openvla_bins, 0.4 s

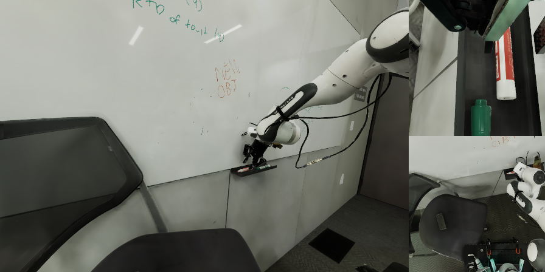R 234 155 889, -32 81 49, -49 -59 64, 43. Camera 408, 6 -99 -15

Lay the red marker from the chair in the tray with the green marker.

138 100 111 127 129 127 181
